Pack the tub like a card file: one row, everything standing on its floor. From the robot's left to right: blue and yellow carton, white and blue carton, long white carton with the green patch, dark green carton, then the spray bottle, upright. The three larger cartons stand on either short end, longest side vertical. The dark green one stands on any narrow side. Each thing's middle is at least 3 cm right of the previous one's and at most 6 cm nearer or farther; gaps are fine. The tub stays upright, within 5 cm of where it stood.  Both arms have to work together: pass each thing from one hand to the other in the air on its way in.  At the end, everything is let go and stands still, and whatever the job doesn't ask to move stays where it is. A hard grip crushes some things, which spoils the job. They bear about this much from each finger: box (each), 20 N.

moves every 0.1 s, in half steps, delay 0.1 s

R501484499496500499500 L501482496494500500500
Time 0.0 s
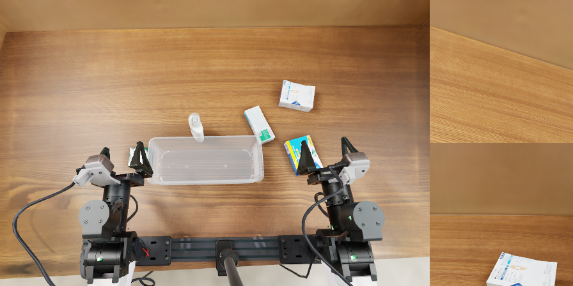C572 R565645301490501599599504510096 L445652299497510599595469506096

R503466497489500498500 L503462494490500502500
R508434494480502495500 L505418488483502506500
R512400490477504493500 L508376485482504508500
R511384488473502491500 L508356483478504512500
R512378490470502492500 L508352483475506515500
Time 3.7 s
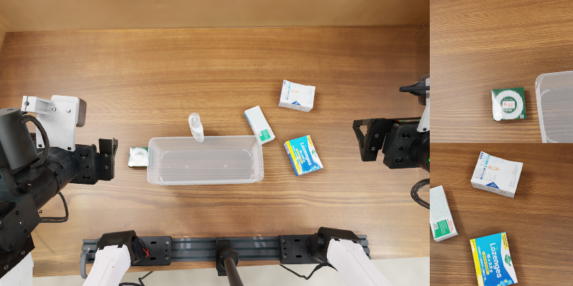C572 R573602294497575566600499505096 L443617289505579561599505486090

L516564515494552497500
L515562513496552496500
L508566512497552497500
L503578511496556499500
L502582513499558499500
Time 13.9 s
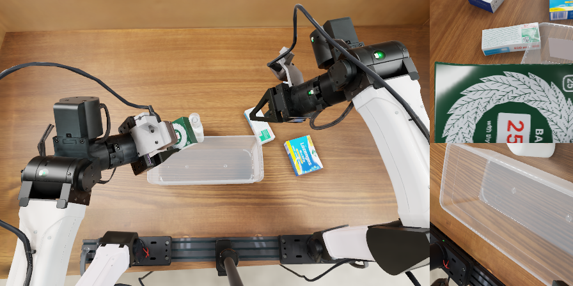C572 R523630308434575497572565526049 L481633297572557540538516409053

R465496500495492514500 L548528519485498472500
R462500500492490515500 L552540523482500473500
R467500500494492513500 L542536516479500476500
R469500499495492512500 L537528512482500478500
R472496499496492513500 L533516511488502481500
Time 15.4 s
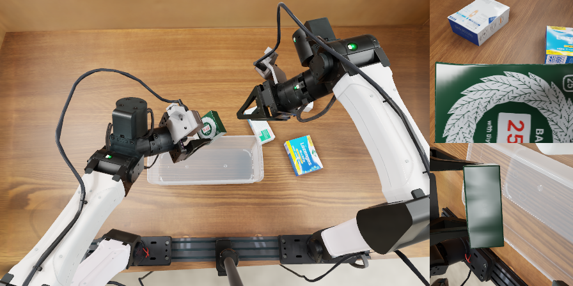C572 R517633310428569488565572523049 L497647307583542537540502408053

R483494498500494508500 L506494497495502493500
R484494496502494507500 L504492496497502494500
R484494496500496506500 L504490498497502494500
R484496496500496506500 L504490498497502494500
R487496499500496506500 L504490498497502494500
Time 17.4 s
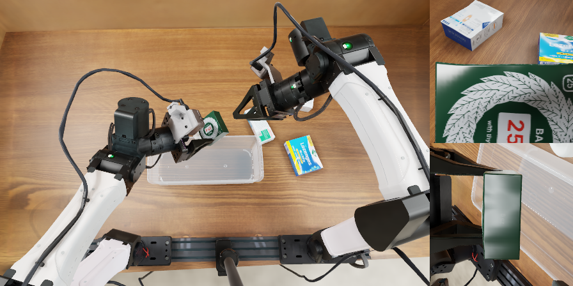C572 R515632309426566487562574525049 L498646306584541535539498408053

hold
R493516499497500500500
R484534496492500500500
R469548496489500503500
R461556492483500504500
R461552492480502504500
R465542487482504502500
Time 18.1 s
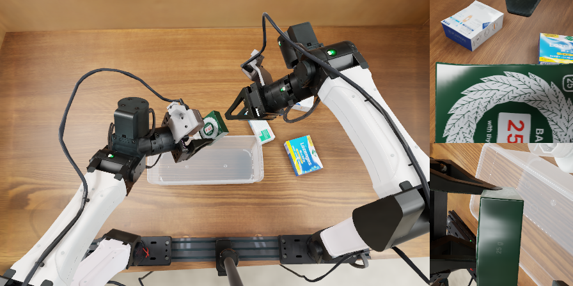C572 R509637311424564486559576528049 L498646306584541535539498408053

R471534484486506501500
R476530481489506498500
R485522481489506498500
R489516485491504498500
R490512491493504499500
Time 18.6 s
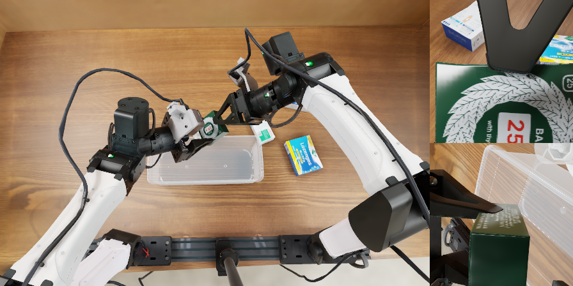C572 R504642310424563485558577526049 L498646306584541535539498408053

R488512492493504499500
R488514495493504499500
R493516493491504498500
R497518492491504498500
R500518492491504498500
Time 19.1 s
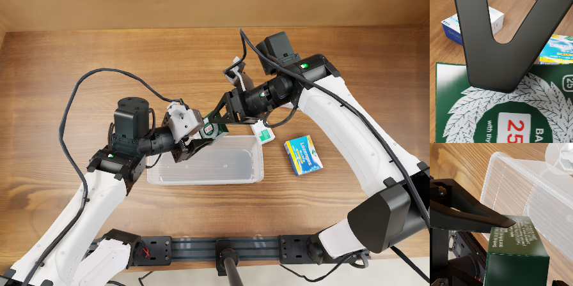C572 R501641311423562487557577527049 L498646306584541535539498408053

R502518491490502496500
R502518491490502496500
R502516491491502498500
R501516493493502496500
R500512494494502497500
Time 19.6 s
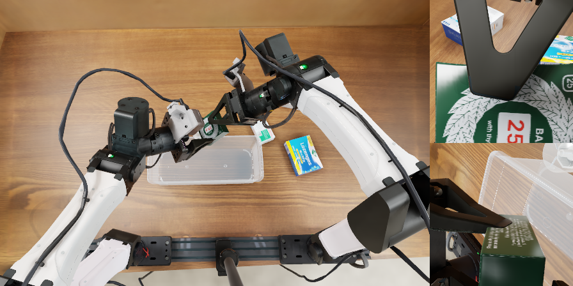C572 R501643310423562485558578524049 L498646306584541535539498408053

R500506497
R501506499
hold
hold
hold
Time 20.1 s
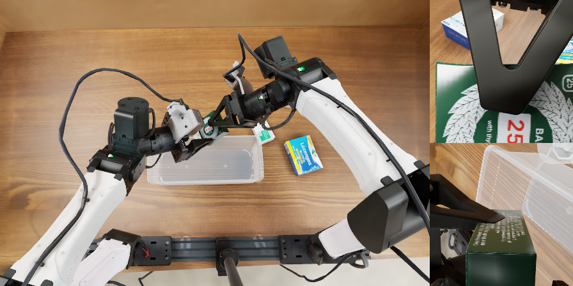C572 R501643309423562485559578523049 L498646306584541535539498408053

hold
R501500501500500500473
R501500501500500500473
R501498501500500500487
R500498500
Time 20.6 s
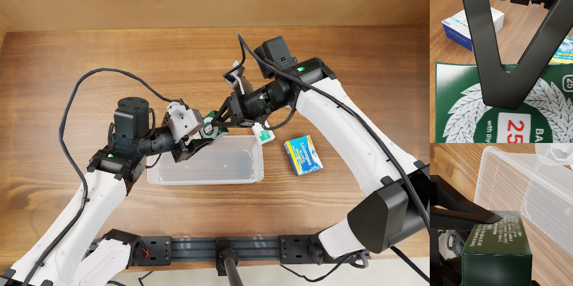C572 R501644310424563485559577523024 L498646307584541535539498408053

hold
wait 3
L500500500500500500537
L500500500500500500537
L499500499500500500518
hold
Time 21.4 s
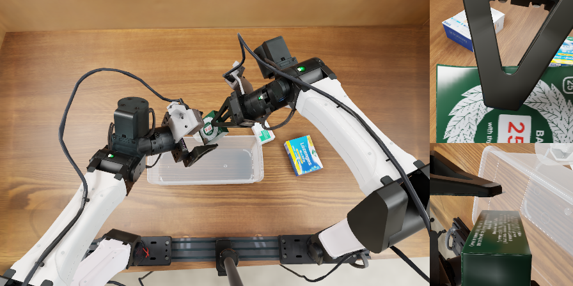C572 R501644310424563485559577523024 L498646307584541535539498408089

L490478499506500500500
L480456498510500498500
R503494497504502496500 L463450490510500498500
R505488491507504490500 L452450481510500498500
R509496487509508478500 L439460475506498500500
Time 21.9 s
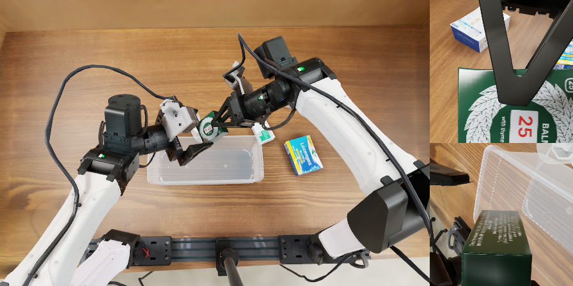C572 R502644309424563484560577522024 L492641306583541538542500409089

R513500482513512468500 L429464474506496503500
R515496487516512471500 L447468481509498502500
R522500488517516467500 L446472488507492507500
R526510486516518458500 L434482492502484510500
R524512489514516464500 L446486494502486510500
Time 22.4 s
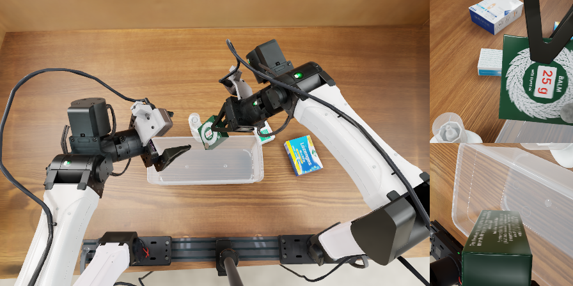C572 R502645306436576490573565522024 L479638303577546543550498413089

R522502496518518462500 L440484497502484513500
R524494500522522458500 L430488496498478514500
R524502497522524452500 L414492500494472516500
R524506503525524449500 L411496500492472517500
R525498512522522464500 L439500501495482514500
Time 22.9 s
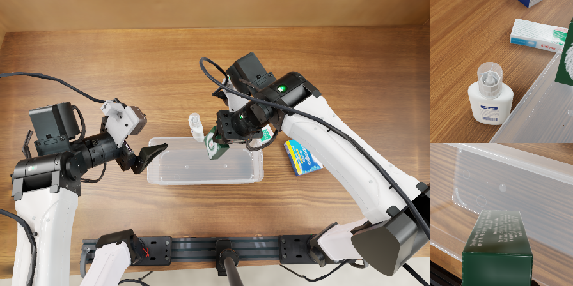C572 R504650301458591497589542519024 L464636302566555552564497423089

R526498513524522462500 L439502501495484514500
R527498511524524459500 L435502497491482513500
R520494510522520466500 L443498497495484512500
R519498515522520466500 L450498498496486510500
R522504515521520465500 L456500495495486509500
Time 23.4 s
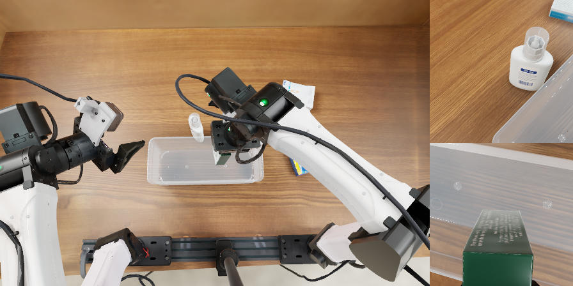C572 R506652299477597505597522513024 L452635302555561557572500431089

R520504513521518465500 L455500496493486507500
R516500518520514475500 L469502496495490506500
R517498520520514478500 L474504496495492506500
R518498516517512478500 L477504493494492503500
R516500512515512478500 L476504494493492502500
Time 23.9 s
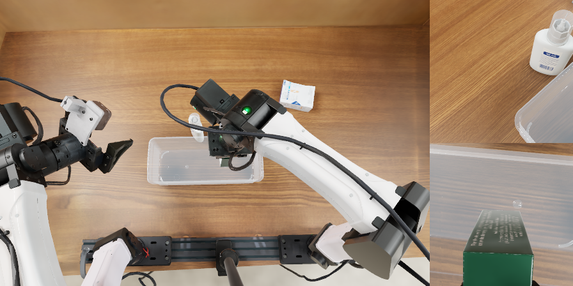C572 R508654297494599510600505508024 L446634302548565559577501436089

R513500512516510479500 L478506494493492502500
R509496517516508485500 L486506495496494502500
R511496515516508485500 L490508493494494500500
R513500515515508484500 L490510493494496497500
R512500514515506484500 L491510492494496497500
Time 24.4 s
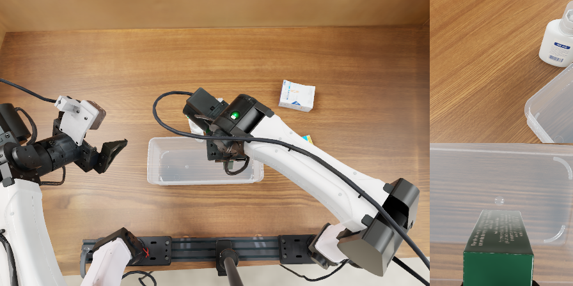C572 R510656296503599511600497505024 L443635302545567559579501438089

R511498515514506488500 L493508493494496497500
R509494517514504491500 L497506494
R509492517512504492500 L497506494
R508492515512502492500 L498506493
R508492515512502492500 L500504494
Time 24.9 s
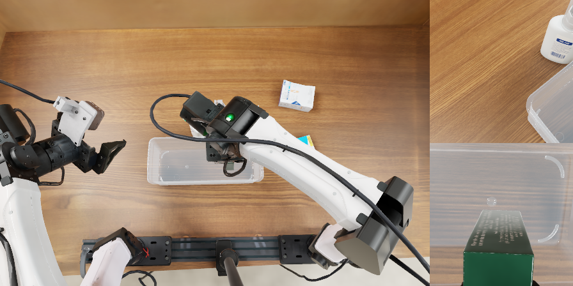C572 R510657296505599511600494503024 L442636301545568558579500439089

R506492517512502492500 L501504496
R505492515511502494500 L500504497
R503494511508502497500
R502494507
R500496503
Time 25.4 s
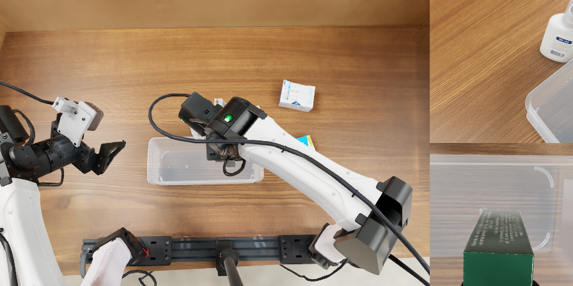C572 R511657297509598516600490502024 L442636301545568558580500439089

hold
hold
hold
R504514493
R509530490
R513560485496500499500
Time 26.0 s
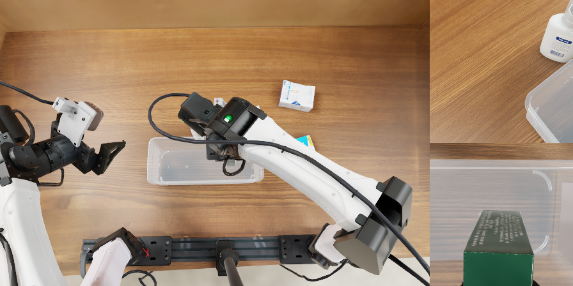C572 R511658298509598517600491502024 L442636301545568558580499440089

R518576484496500496500
R513572485496500496500
R513576485496500496500
R512578487
R516578485494500495500
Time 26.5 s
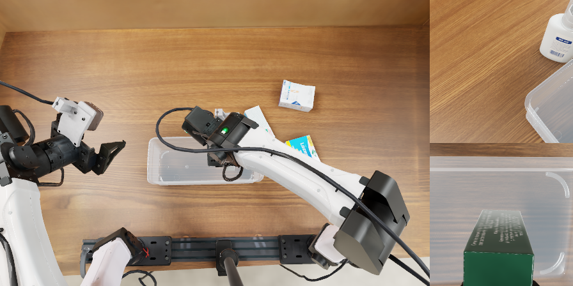C572 R511672297508598518600491502024 L442636301545568558580499440089

R518558484493500493500
R516550485493500493500
R512548490494500497500
R514550488494500497500
R516548485494500495500
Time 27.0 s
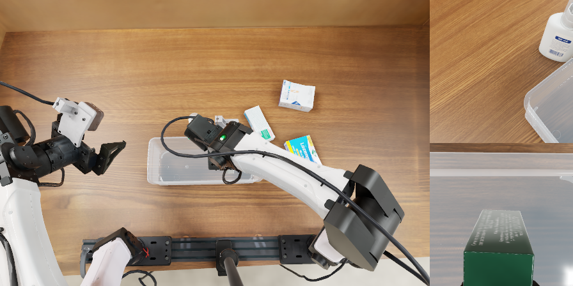C572 R511680297509598517600491502024 L442636301545568558580499440089

R516542485494500495500
R515536487494500495500
R511532491494500497500
R505530494
R503530497496500499500
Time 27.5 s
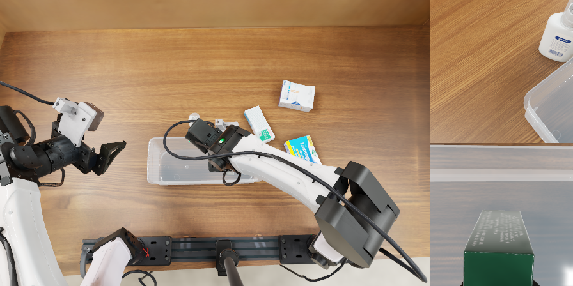C572 R511684297509598517600491502024 L442636301545568558580499440089

R504528496
R505522494
R507522493
R507522493
R507522493
R507522493
R508522491
R510522492
R510522492
R508522491
R508522491
R508522491
R510522492
R508522491
R508522491496500499526
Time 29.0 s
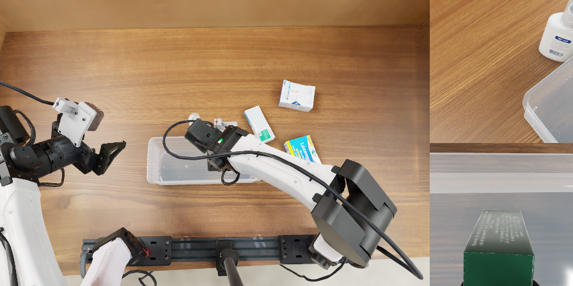C572 R511684298508598518600491502024 L442636301545568558580499440089

R508522491496500499526 L503500500
R514516488494500495514
R508506491
R494468503502498504500
R483438509505500510500
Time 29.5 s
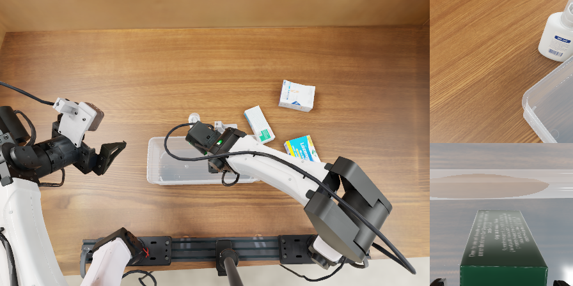C572 R512688297510598516599489502050 L442636301545568558580498440089

R478430515508500512500
R468406520511500515500
R474388514509498514500
R475384513511500515500
R472380513512496516500
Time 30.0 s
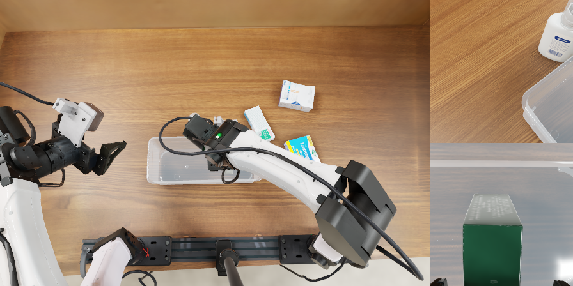C572 R511676297511598515599489502050 L442636301545568558580498440089

R475380510509494517500
R473378508509492517500
R475400507509492517500
R482426514512478522527
R491446516511466524527
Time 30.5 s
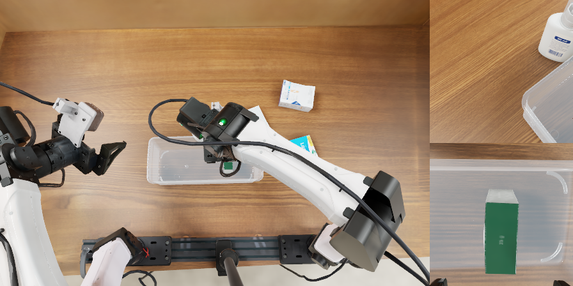C572 R508661298506598517600493505064 L442636301545568558580498440089

R495456520513454525512
R500468521513450525500
R498474520514446523500
R496476516514444523500
R495476517515442525500
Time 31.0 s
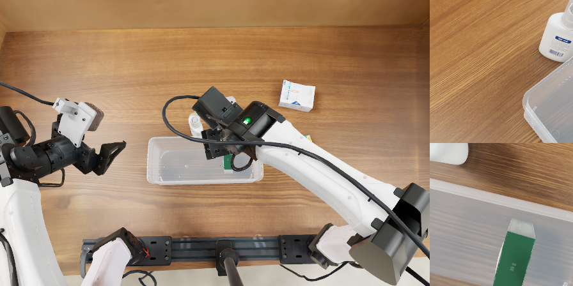C572 R507659304486596524595507530077 L442636301545568558580498440089

R494474516515442525500
R492476515514442526500
R491476513515440528500
R488484513514440526500
R486490512513440525500
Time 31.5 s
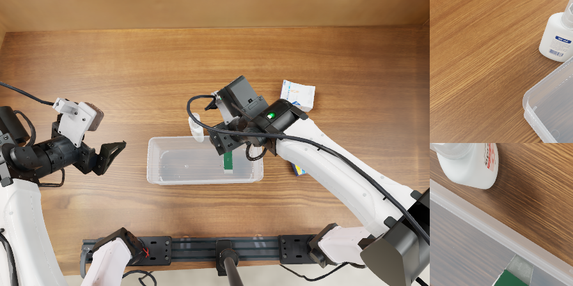C572 R507660310465591522580517557077 L442636301545568558580498440089

R484490512513440528500
R484492512514440529500
R480488517517440529500
R476480521518440530500
R476482521518440530500
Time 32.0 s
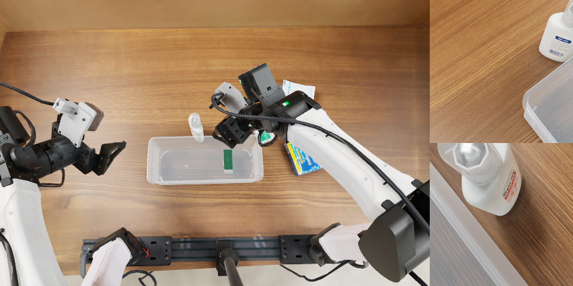C572 R506661315446583515555522580077 L442636301545568558580498440089

R477480525520440532500
R476476527523440534500
R477476528524440536500
R477478525523440537500
R479482526523440537500
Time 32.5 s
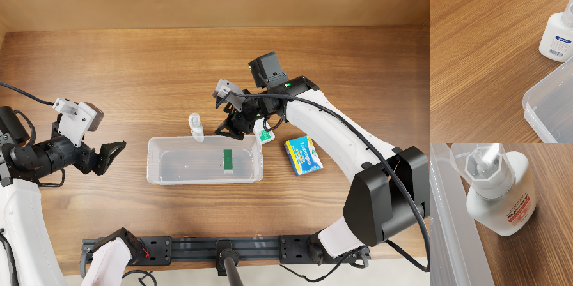C572 R505664320432573499524524594077 L442636301545568558580498440089

R479484526524440538500
R480484528527442541500
R482486529529444543500
R482488532529444543500
R483490533532446542500
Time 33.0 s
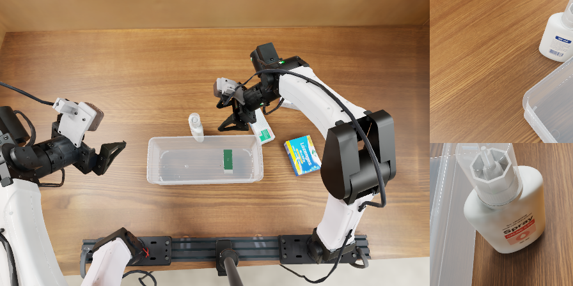C572 R503668324424561477488522597077 L442636301545568558580498440089

R485490535533450541500
R486484530531464537500
R487486529531470534500
R488484522525472529500
R490488520521476524500
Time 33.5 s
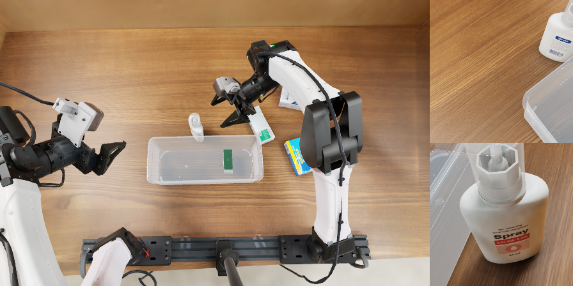C572 R502671328424553462462511592077 L442636301545568558580498440089

R492496517518482522500
R494496513514486518500
R495496509509490517500
R495496509508492515500
R495492509508496512500
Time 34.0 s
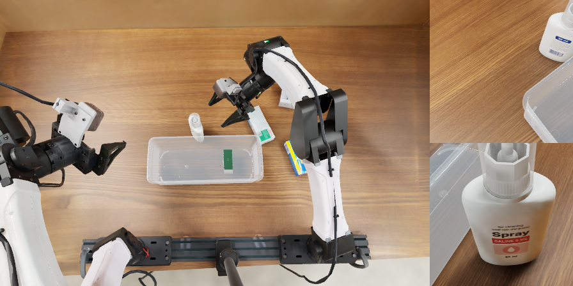C572 R502674328425550456453506588077 L442636301545568558580498440089

R493486510506498511500
R495482512505500510500
R495482509505502510500
R495486509503502508500
R496488507502502507500
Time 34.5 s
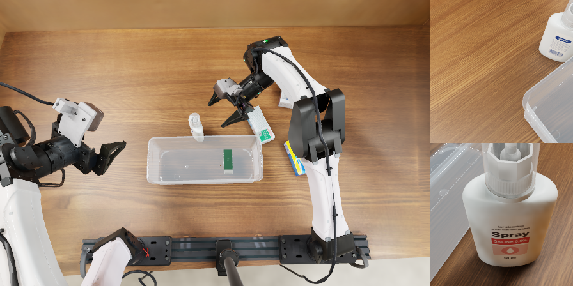C572 R501673328424549456452503587077 L442636301545568558580498440089

R497490506
R499492504
hold
hold
hold
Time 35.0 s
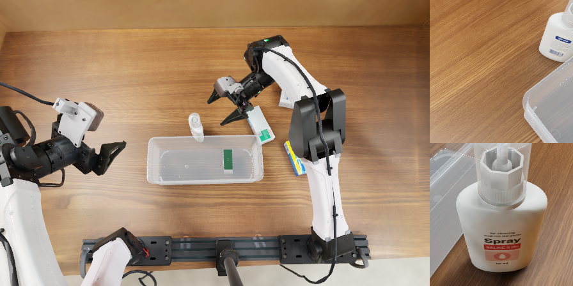C572 R501672329423547457452501588077 L442636301545568558580498440089

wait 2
R488510495501496499500
R474518490503492500500
R459536476499490499500
R450548466497490497500
R450548457493490496500
R468538460487494494500
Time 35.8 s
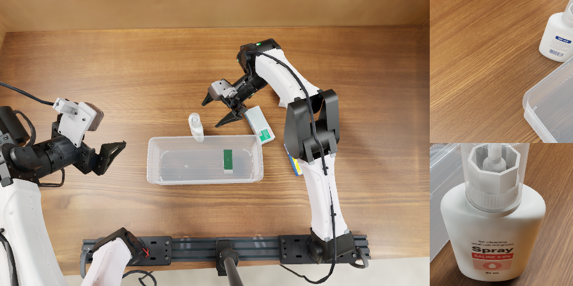C572 R495677327424548455448497585077 L442636301545568558580498440089

R472526469490498496500
R472520472494502497500
R469514469493502496500
R470496467493500496500
R473480476
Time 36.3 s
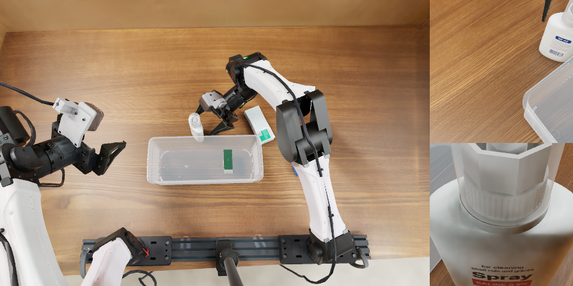C572 R490683323426547453447501585077 L442636301545568558580498440089

R479480484
R481482488
R480482490
R478486488
R481486488
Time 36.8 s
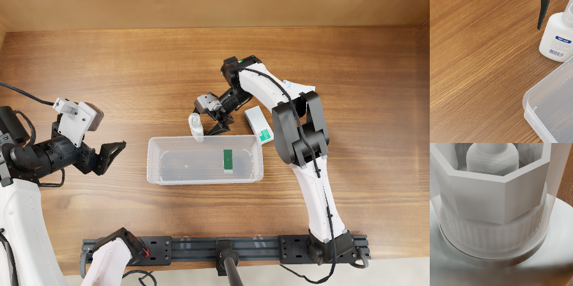C572 R487684323425547454448501585077 L442636301545568558580498440089

R487484488
R491486489
R491486489
R491484489
R491486489
